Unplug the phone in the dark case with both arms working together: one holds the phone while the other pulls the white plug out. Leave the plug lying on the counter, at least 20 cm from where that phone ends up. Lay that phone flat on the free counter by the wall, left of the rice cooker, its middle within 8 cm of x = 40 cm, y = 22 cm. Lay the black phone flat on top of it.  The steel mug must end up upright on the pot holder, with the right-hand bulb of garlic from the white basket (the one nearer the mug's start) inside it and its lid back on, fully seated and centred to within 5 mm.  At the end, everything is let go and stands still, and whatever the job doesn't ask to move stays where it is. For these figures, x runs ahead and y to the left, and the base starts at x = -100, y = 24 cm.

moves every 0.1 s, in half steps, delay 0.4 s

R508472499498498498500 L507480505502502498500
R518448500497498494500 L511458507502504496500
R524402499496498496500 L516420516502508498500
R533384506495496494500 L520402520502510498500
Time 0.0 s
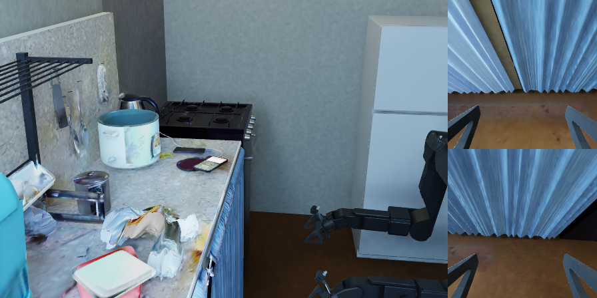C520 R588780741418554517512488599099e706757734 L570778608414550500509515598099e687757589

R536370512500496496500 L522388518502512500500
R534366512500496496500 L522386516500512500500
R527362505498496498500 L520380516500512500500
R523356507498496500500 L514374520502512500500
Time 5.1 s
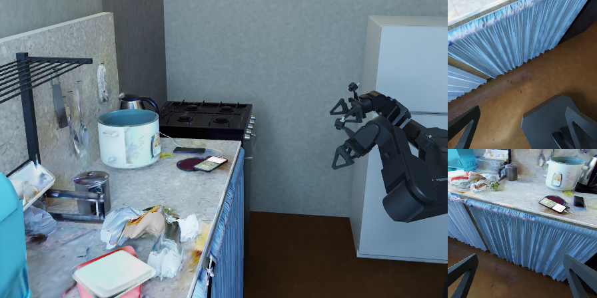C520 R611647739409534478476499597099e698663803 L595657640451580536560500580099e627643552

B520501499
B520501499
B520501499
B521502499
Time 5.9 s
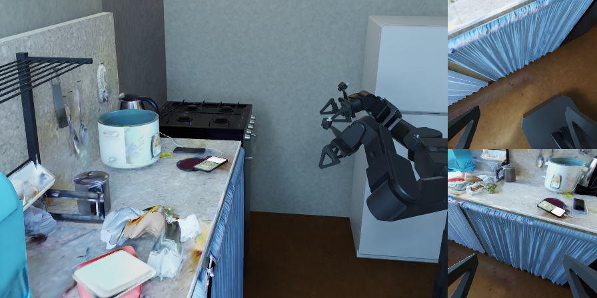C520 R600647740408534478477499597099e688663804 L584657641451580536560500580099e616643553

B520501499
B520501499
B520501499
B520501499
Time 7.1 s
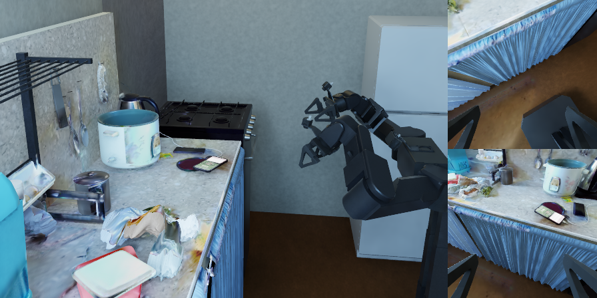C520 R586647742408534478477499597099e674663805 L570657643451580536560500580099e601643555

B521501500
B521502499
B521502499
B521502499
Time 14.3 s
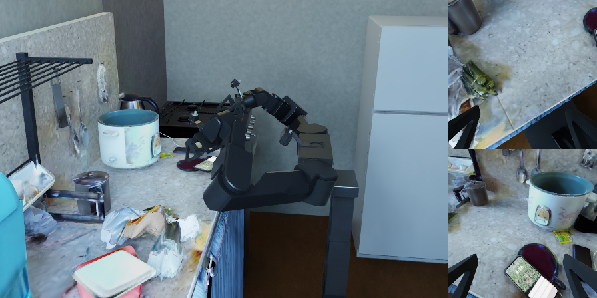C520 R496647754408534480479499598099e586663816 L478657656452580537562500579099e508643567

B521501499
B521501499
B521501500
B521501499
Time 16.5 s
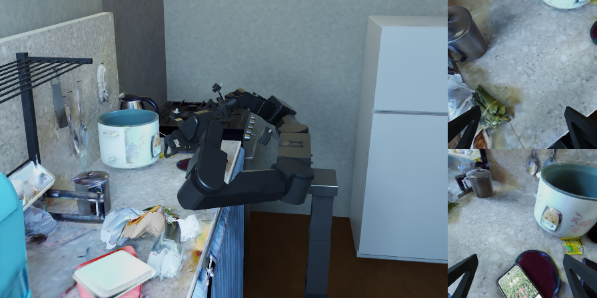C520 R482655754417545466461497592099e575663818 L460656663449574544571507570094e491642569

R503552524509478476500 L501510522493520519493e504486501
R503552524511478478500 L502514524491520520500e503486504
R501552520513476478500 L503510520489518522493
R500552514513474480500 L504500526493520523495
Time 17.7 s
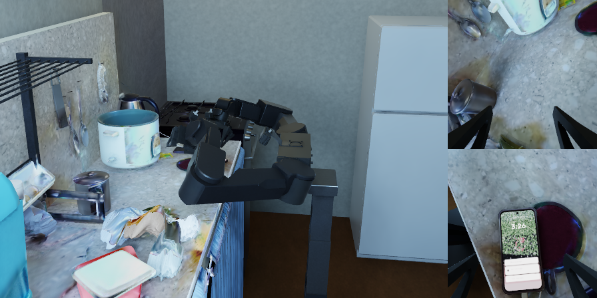C520 R488685760468583455417497555099e569665818 L459657676439556556579549536069e490639571

R494530489 L501508510497504505500
R496526488 L506512511496506503500
R496522488e488492500 L503510510496504503500
R498520488e488490500 L503510508496504503500
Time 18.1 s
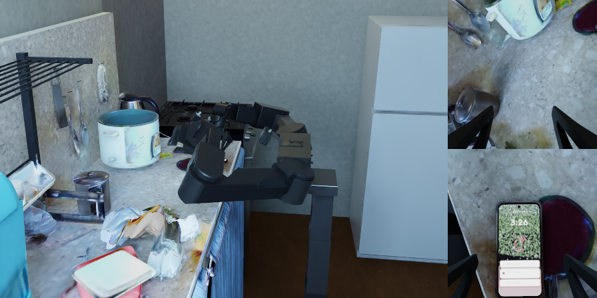C520 R487692760472586457414498550099e566666818 L459657678439554558578555532067e490638572

R497512490 L503510510
R497510490 L503508508498504502500
R499512490 L503508508
R501508490 L503510506
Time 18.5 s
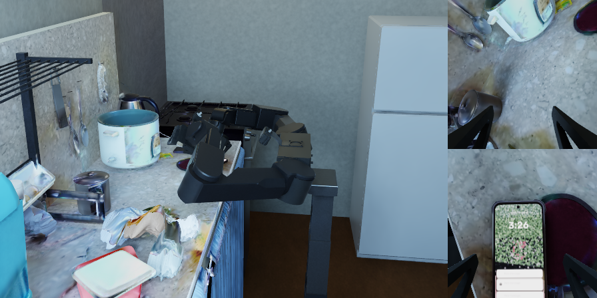C520 R486697758474586456414500550099e565666818 L459657679438553558576557530067e489638573

R501506490 L503510506
R502506490 L503510506
R503506492 L503508504
R503506492 L502504502
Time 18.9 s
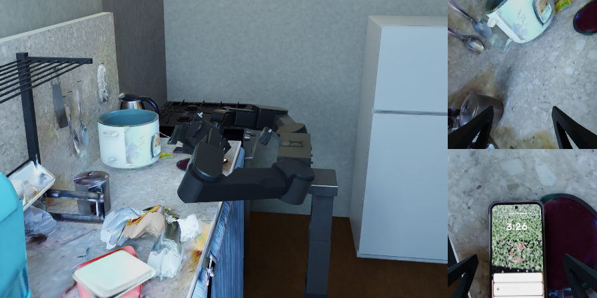C520 R485698758473586457414498551099e564666818 L459657679438552559576558529067e489638573

R501504494
R501502496
hold
hold
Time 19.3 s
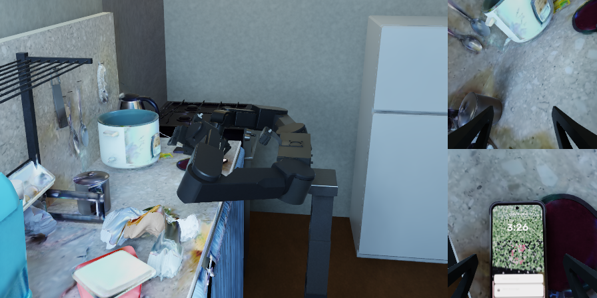C520 R485699757473586457414499550099e564666818 L459659680438552559576558528067e489638574

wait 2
R499510494502498498500
R499518490
R498516488
R499512494
R497512496
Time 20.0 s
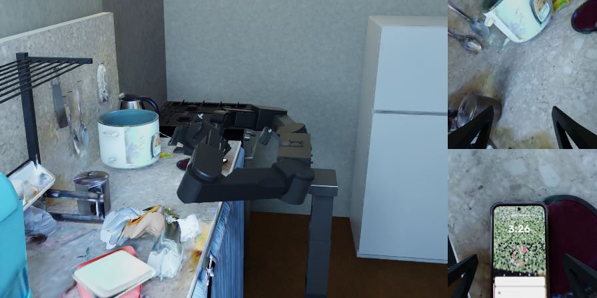C520 R486699757474586457413499550099e563666818 L459659680438552559576558528067e489639574

R497514494
R497512494
R497510496
R498512500
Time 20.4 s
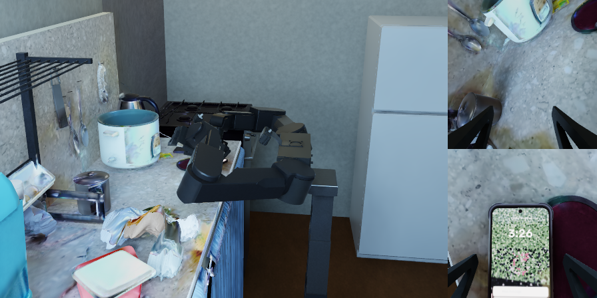C520 R485703755475587457413499549099e562667818 L459659680438552559576558528067e489639574

R498512502
R498506502
hold
hold
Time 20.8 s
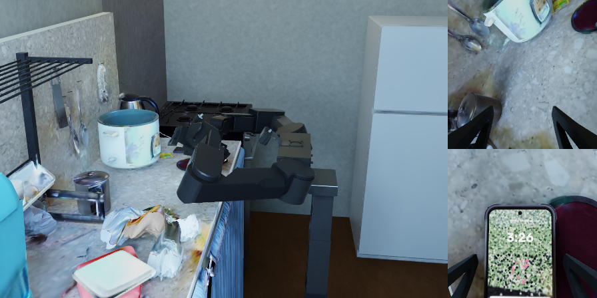C520 R485705754475587457413499549099e561668817 L459659680438552559576558528067e489639574

hold
R498500502500500500460
R498498502500500500460
R498498502500502500460
R498498502500502500460
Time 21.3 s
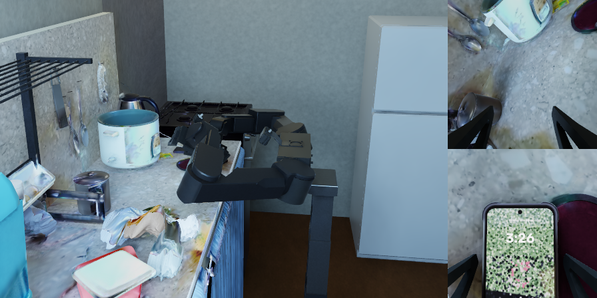C520 R485706754475587457413499549099e561668817 L459659680438552559576558528067e489639574

R498498502500500500460
R500498500
hold
hold
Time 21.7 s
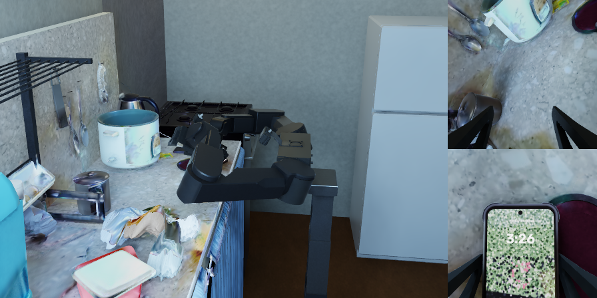C520 R485706754475587457413499549085e561668817 L459659680438552559576558528067e489639574

R500484500
R500468500
R492450497498502502490 L501500506497504507500
R482434490499504504490 L500500512496508513500
R464436473499510506490 L500502516494512515500
R447442457497516507490 L500502516494512517500
R453454452499512504490 L498502514496508515500
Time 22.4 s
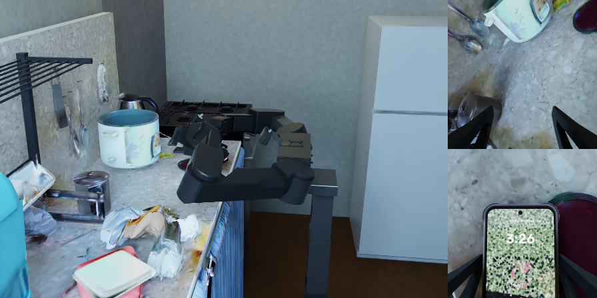C520 R485705755478588457413502549085e560668817 L459659680438552559576559527067e488638574

R454454450499512504490e439480487 L498504514494510515500
R453454452499514504490e441472482 L498504516494510517500
R452456450501514504490 L496502515494508517500
R470474464498506502490 L499502510495506509500
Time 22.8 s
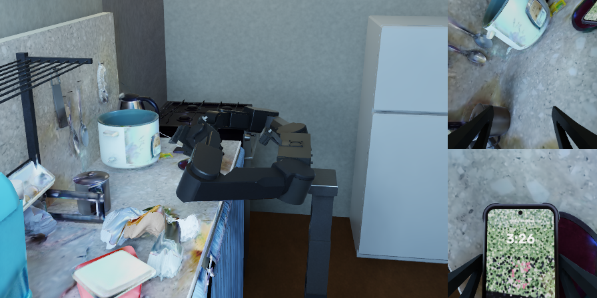C520 R478697750474588459419504559085e552667816 L459659683437546562569569519067e487638575

R469472466501508504490 L497502509497506509500
R455466468498520500490e452462477 L496498513496508515500
R444454450499518504490e437452467 L494502515494506517500
R467464467501508504490 L496500511498504510500
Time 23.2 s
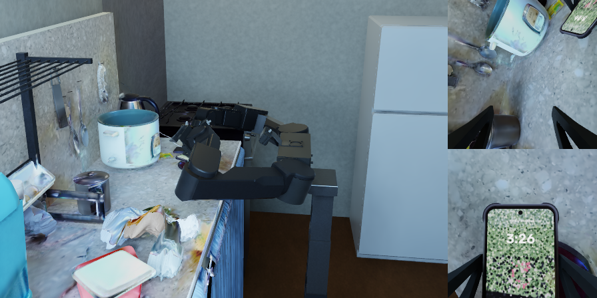C520 R469691741470587461426505567085e540664813 L459660687436541565562578511067e486638577

R467470470498510502490 L495502509497504509500e491508505
R455468472498522498490 L492500511496506515500
R445454454498520502490e441446456 L494500517496508517500
R464462463499510506490e465446469 L494494511498502510500
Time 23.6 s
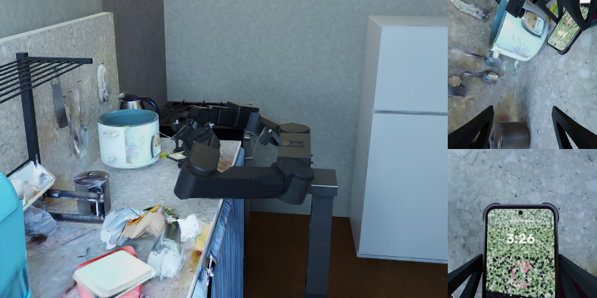C520 R460687734467587464435506575085e529659808 L459660689436536568553585505067e485638579

R468464474500514502490 L491500507498502510500
R455466472498524498490 L492498511497506519500
R448458451496520501490 L492502515494506517500
R450452447496520503490 L492504517492504517500
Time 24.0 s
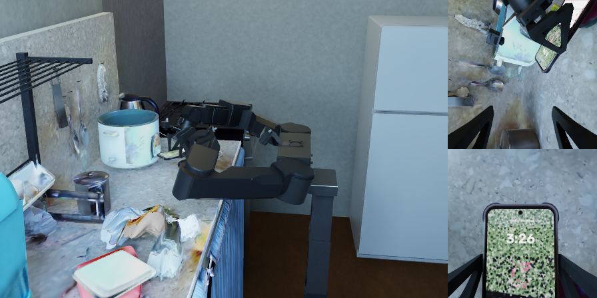C520 R452683727464587467445508583085e520655801 L460660692437531571544590499067e483639581

R445452458496526501490e459444439 L489498518495504521500
R450456463496524501490e465442443 L486500516497504519500
R452452465499522504490 L486502514496502517500
R455458468496522503490 L486502512494502515500
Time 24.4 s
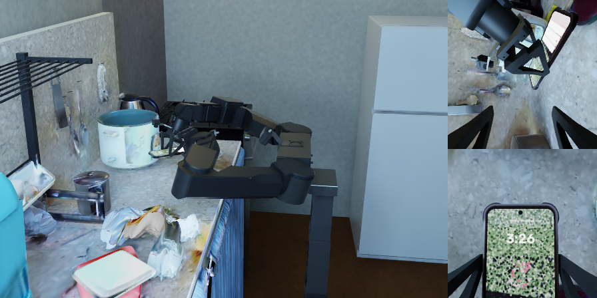C520 R444679720461588472459511590085e511648793 L460661695437525573531595494067e482639583

R461464469498518500490 L488500512496502513500
R468466474498514500490 L487496508498500512500e493508507
R482470487498508502490 L486496504499498506500
R485472492496508503490e501468482 L488494504501498504500
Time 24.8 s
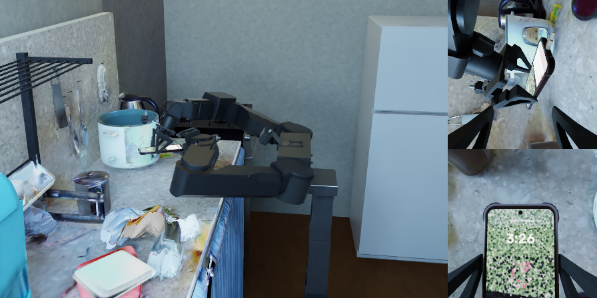C520 R434674713458588477475513596085e503641782 L460661699437519576517598489067e480639586

R485474492496510503490e501466480 L488486504501498508500
R480468491501508506490 L488488504501498508500
R486470486501506504490 L488492504501498506500
R488474490498506502490 L486492502501498504500
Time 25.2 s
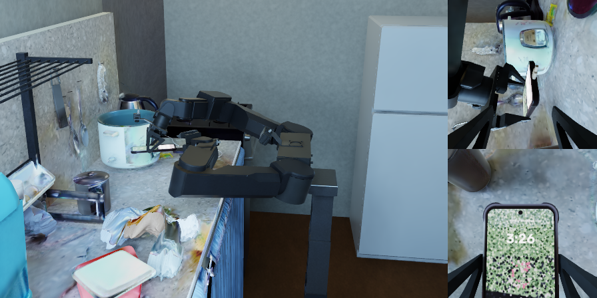C520 R429672708457588479484515597085e499638774 L460663701438517577510599486067e479640588

R489474492499506504490 L486496502501498504500
R489472492499506504490 L486496502501498506500
R491472491 L488498502
R493474493 L488498500
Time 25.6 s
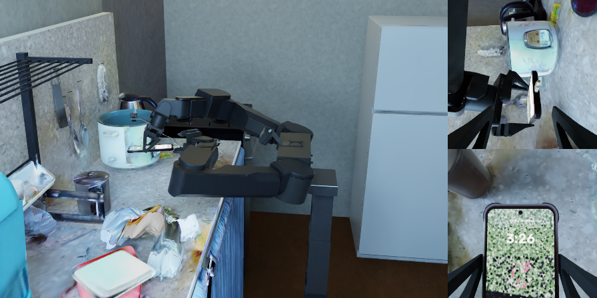C520 R426670706456588481489516598084e498634770 L460661702438514577505599486067e478639589

R496478501 L488496500
R500480500 L488496500
R500480500 L490498499
R500480500 L494498499
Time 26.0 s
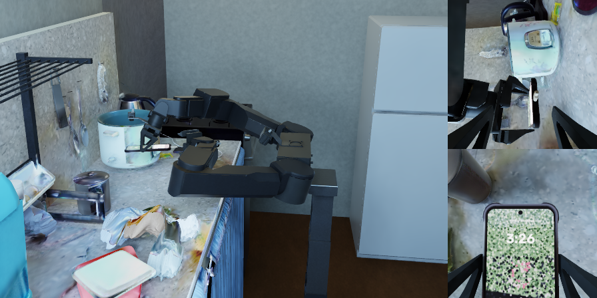C520 R425669704456588482492516598084e496634768 L460662702438512578502599486067e478640589

R500480500
R500482500
R500490500
R500496500
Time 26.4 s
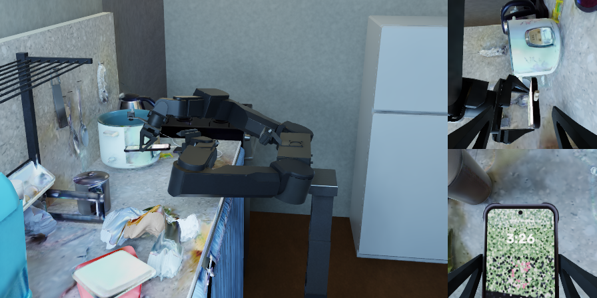C520 R424669704456588482492516598084e496633767 L459661702437512577502599486067e478640589

hold
hold
L491510509500500500480
L485518518500498500480
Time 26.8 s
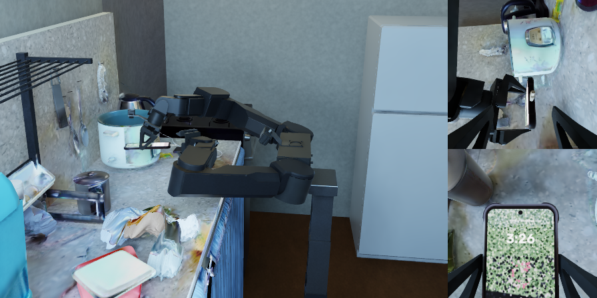C520 R424667704455587482492516598084e497632767 L458661702437512577502599486067e478640589

L483524521500498498490
L490514516
L487504510500500500491
L488502512500500502491
L488502514500500502494
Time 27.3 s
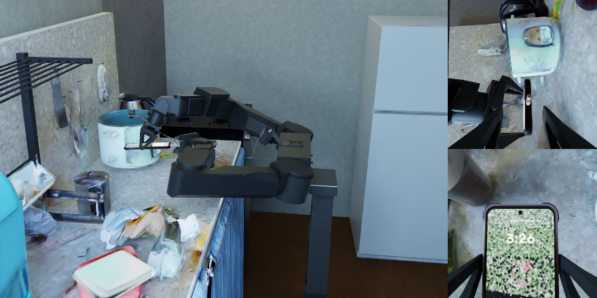C520 R424667704455587482492516598084e497632767 L457664704437512577502599486045e477641591

L492504513
L490502514
L490502514
L493502509
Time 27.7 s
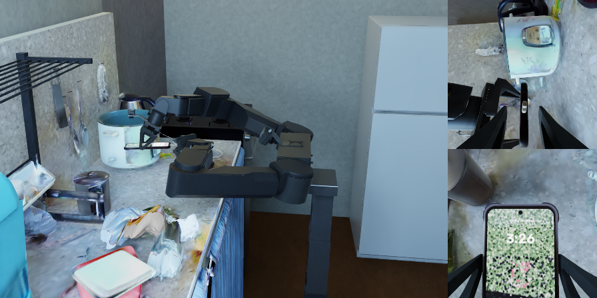C520 R424667704455587482492516598084e497632767 L454665707437512577503599487036e475642594

L498500502
hold
hold
hold
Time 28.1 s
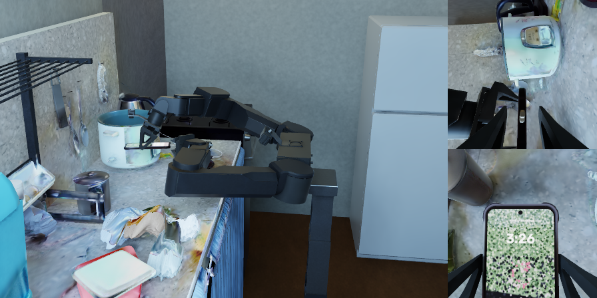C520 R424667704455587482492516598084e497632767 L452666709437512577503599486036e474643596

L504498501
L504498501
L507498503500500500464
L507498503500500500464
L504498501500502500479
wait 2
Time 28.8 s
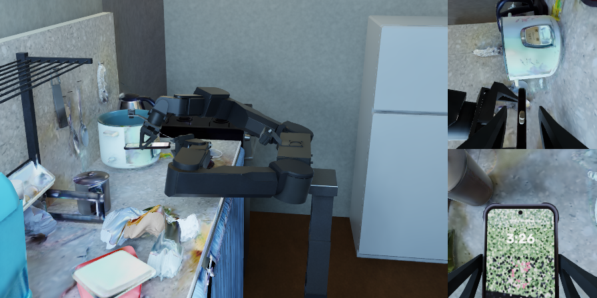C520 R424667704455587482492516598084e497632767 L452666709437512576503599486029e474643596

hold
L510498501
L520498501
L531498504
L537498505
R499500504 L543498506
Re506488499 L539496506
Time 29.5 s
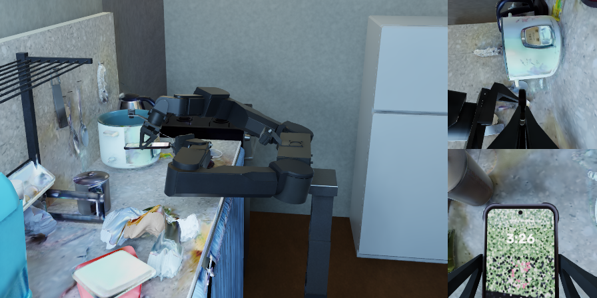C520 R424667704455587482492516598085e497632767 L452666709436512576503599487005e474643597

R487512506e499494494 L545502503497502492496
R474524514506502501490 L552508498494502489496
R456548517506504499490 L549514491489506483496
R450566516508500497490 L533522479484504474496
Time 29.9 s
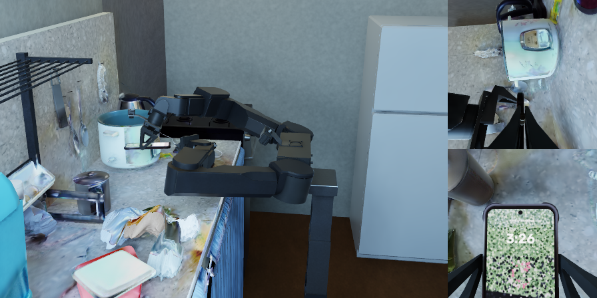C520 R425667704455587481491517598084e497632767 L457667709436512576502599486005e473643598

R466560505505500495490 L513502482490500487496
R466560505503502495490 L505500477492496489496e509496480
R456556504506498499490 L510516474487496480496e509498478
R460552506 L509510476491498483496
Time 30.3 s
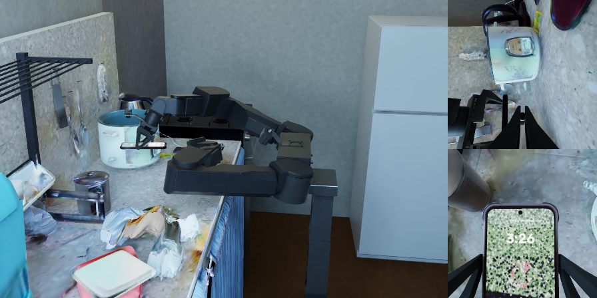C520 R419668706452586483491514599084e496632766 L465673708439527574516596478005e473642599

R461564508505502495490 L506514475492496485496
R453566509508498499490 L508524471487494478496
R461556508e476536477 L507514477490496485496
R463562510506502497490e476540477 L502508475490494485496
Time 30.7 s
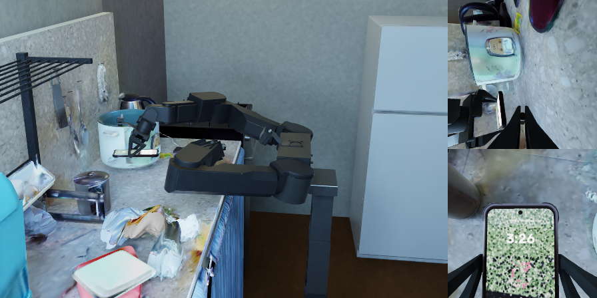C520 R412677708453587486490511599084e493637763 L467677704442541570529591470005e475640596

R456564506504500497490 L506520471485492478496
R464550501 L496510476488492488496
R468552503504500497490 L496516474487492484496
R465554507 L499526468482488474496
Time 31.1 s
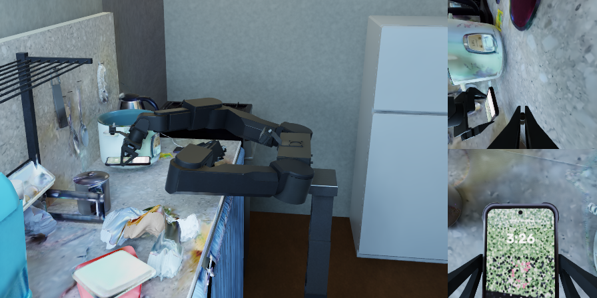C520 R403686710452587490489505599084e489642759 L470683700448556565543583463005e475640595

R469558507504502497490 L496530462480486475496
R476560504503502495490 L495528464480486477496
R486550500 L494528471483488480496
R490542498 L491524477488490488496
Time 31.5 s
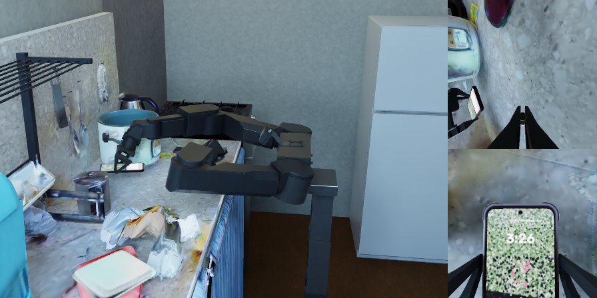C520 R396693711452587490487504599085e486647755 L473690695457570556556570456005e476638594

R495536497 L493522483490492489496e496512499
R499530494 L496512488495494493496e495512497
R501528492 L496514499499496494496
R499530492 L496510499
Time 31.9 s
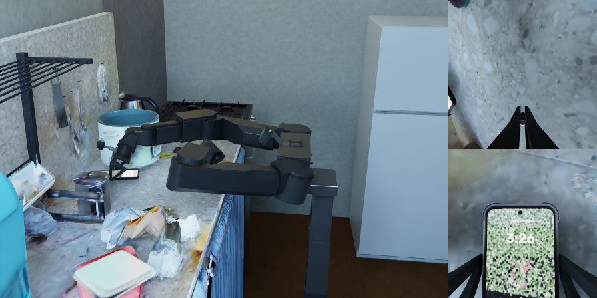C520 R392700713453588492488503599085e484651751 L475697689466584543569553451005e476638594

R501530490 L496514499
R501530490 L496514499
R501530490 L498516498
R501528492 L498516498
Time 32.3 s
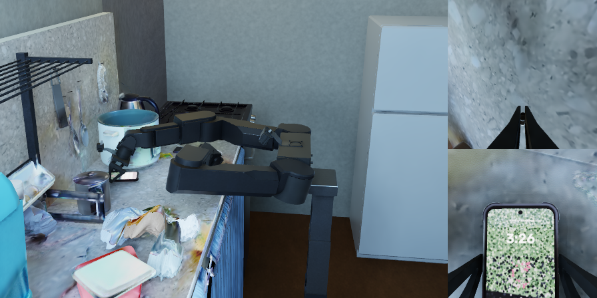C520 R391702713453588492488503599085e483652750 L475701687468587538572548451005e476640594

R501528494 L499516496
R501524494 L499510496
R503520491 L500506498
R503518491
